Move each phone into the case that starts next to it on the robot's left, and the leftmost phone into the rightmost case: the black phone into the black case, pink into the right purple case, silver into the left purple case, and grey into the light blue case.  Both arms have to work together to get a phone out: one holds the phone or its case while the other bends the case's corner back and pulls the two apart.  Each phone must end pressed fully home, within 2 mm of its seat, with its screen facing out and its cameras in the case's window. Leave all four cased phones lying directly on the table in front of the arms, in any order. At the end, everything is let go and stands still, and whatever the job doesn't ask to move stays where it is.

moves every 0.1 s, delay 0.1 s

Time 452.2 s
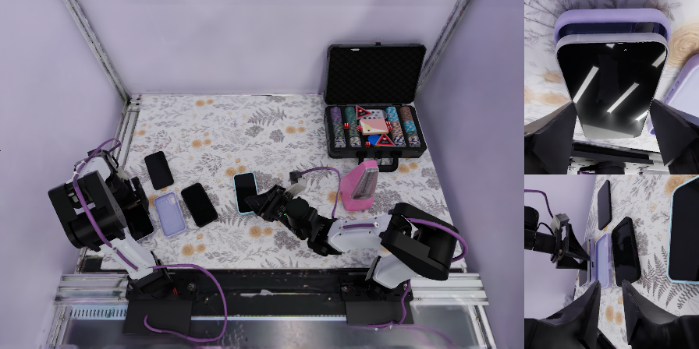C560 R493706352435521573550584521022 L401737348502600499586499551072

L498503503
L498502503
L498501502
L499500502
hold
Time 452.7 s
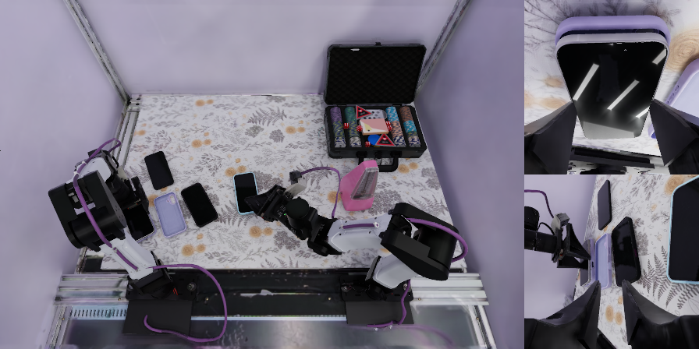C560 R493706352435521573550584521022 L400737349501600501586499551072

hold
hold
hold
L500500499500499500514
L500500499500499500511
L500500500500499500510
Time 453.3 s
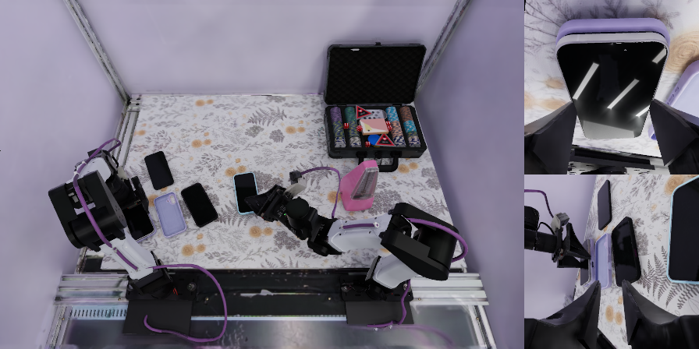C560 R493706352435521573550584521022 L400737349501600501586499551077

hold
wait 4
L500493500
L500487500
L500487500
L499487502
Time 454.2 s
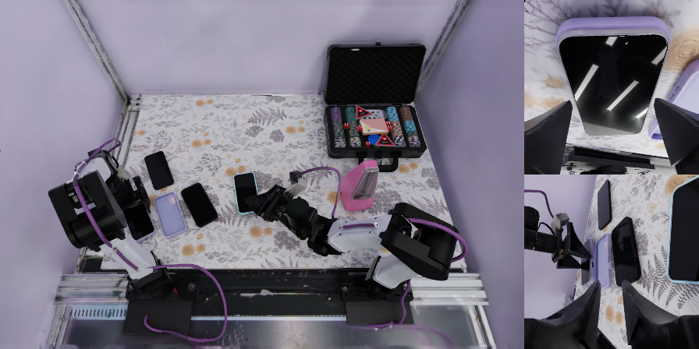C560 R493706352435521573550584521022 L400737349501600500586499551082

L498488504
L497488506
L497488507503500501460
L496488507503500501460
L496489507503500501471
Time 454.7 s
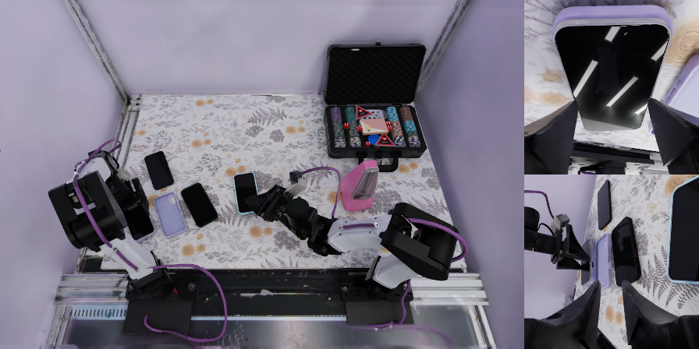C560 R493706352435521573550584521022 L401736348502600499586499551057

L497493505
L499497502
hold
hold
L500502501
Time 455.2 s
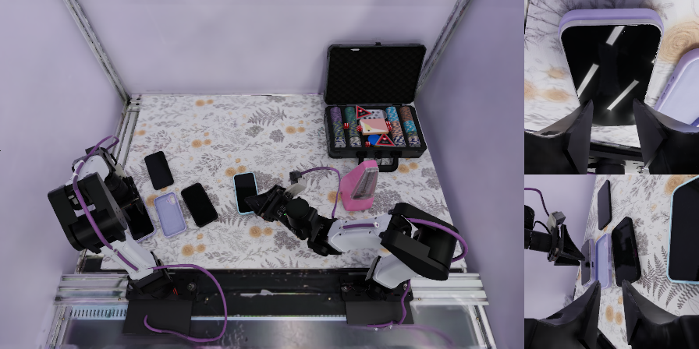C560 R493706352435521573550584521022 L400734349501600501586499551042

L500503501
L500506501
L500509501
L500511501
L501514500
L501515499
L501517498
L502518496
L503519494
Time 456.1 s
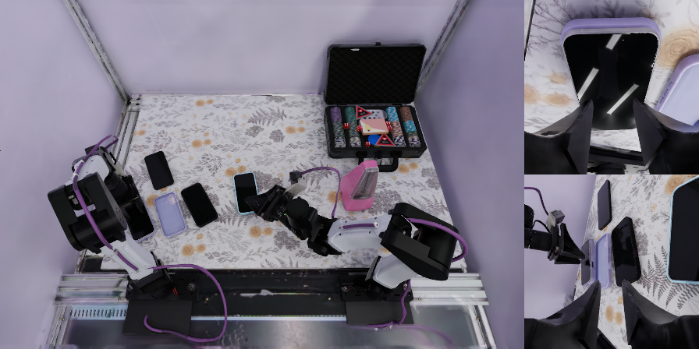C560 R493706352435521573550584521022 L399734351500600504586498551042

L504520493497500498500
L505521492496500498500
L505521492496500498500
L505521492496500498500
L505519491496500498500
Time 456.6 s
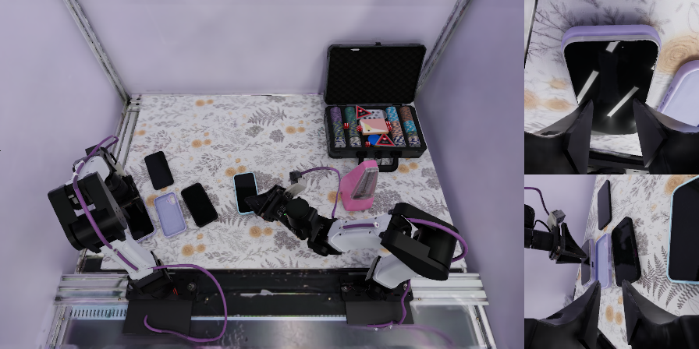C560 R493706352435521573550584521022 L399735351499600504586498551042

L505518491496500498500
L504517491496500498500
L505517491496500498500
L504514492496500498500
L504511494497500498500
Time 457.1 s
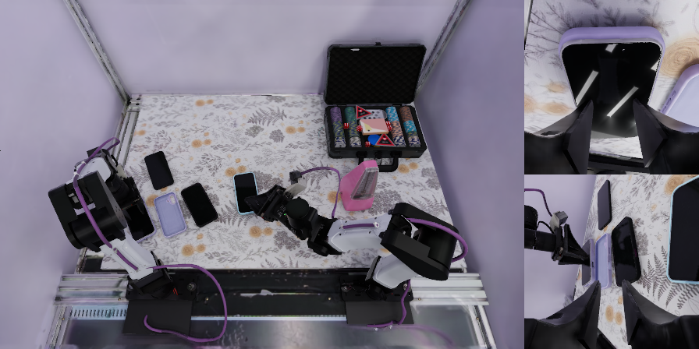C560 R493706352435521573550584521022 L399737351500600504586498551042

L504511493497500498500
L503509494497500498500
L503507495
L503507495
L503507495
L503507495
L503507495
L503507495
L503507495
L503507495
L503507495
L503507495
L503500495
L503493495
L503487495
L503480496
L506473498
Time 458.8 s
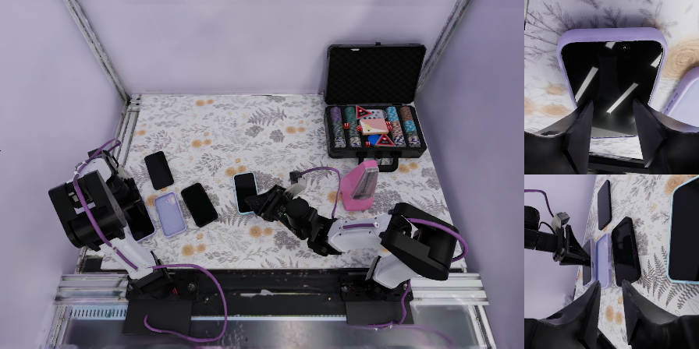C560 R493706352435521573550584521022 L400738349501600501586499551042

L508466504
L524466516
L543469525503499502500
L565472532503499502500
L575473536503497502500
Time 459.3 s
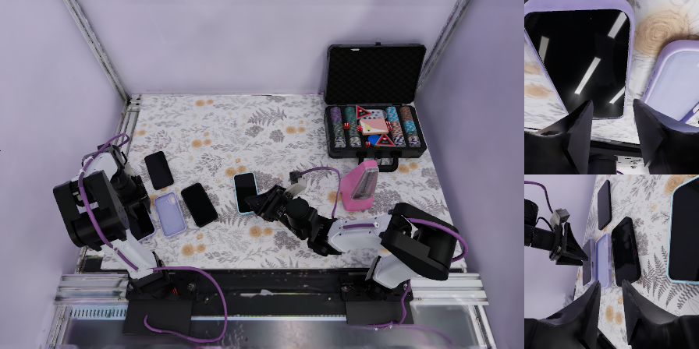C560 R493706352435521573550584521022 L412734352502600496588500547042

L574474536504494502540
L570476535503492502540
L561483530501491501535
L554488525500491501508
L537498518500492501505
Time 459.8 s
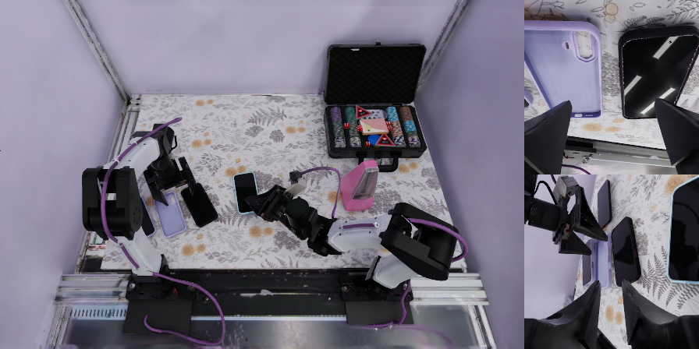C560 R493706352435521573550584521022 L437730363501600499589500546085

L524506513501493501500
L512508510502494501500
L506507510503495500500
L504502508504497500500
L504499505503499500500
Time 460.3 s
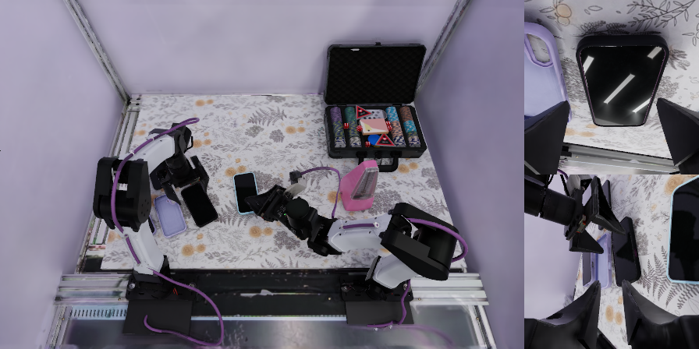C560 R493706352435521573550584521022 L444734365500600497586501551087

L503497503
L503496503
L503496502
L503496501
L503496501
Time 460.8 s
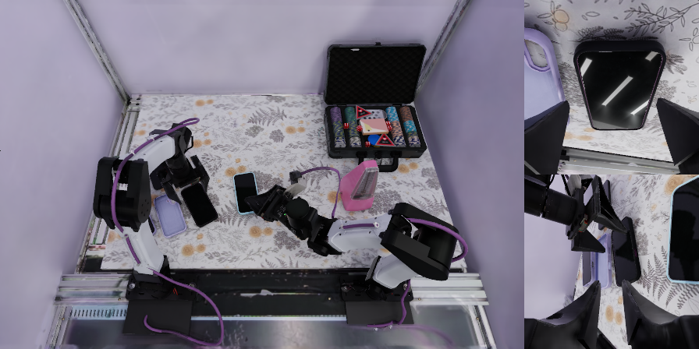C560 R493706352435521573550584521022 L444735366500600498586501551087

L502496501
L501496501
L500496502
L500497501
L500497502
L500497502
L500497502
L500497502
L500497502
L500497502
L502499502
L503502501502499498500
L504504501502499498500
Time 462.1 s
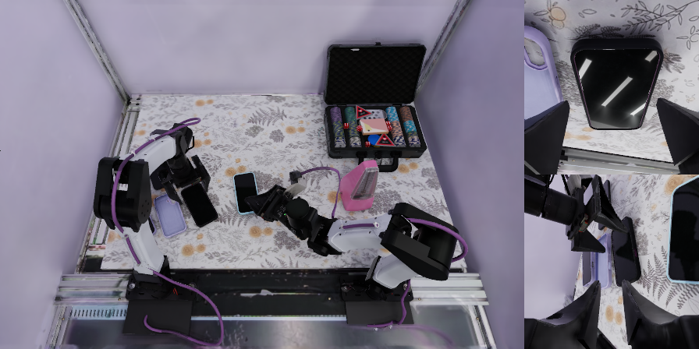C560 R493706352435521573550584521022 L445734366500600498586501551087

L504505499502499497500
L503506497
L503506495
L503505496
L503504496
